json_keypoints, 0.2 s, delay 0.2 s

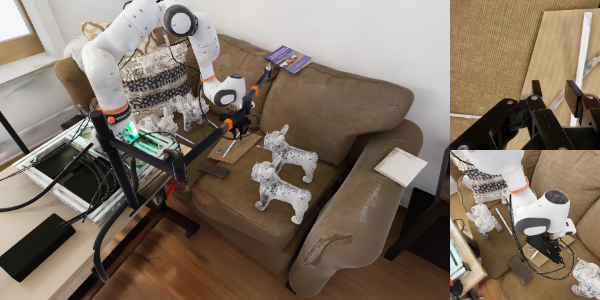R 416 -369 145, -8 -12 -99, -18 98 -11, 31. Camera -531 -898 1138, 59 38 -71, 55 -84 0
{"arm": {"points": [426.6, -354.4, 264.0, 421.1, -394.1, 148.1, 411.8, -344.5, 142.6]}}

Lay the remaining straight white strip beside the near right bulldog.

{"arm": {"points": [409.5, -334.7, 229.0, 403.2, -372.3, 112.4, 394.1, -322.6, 107.9]}}
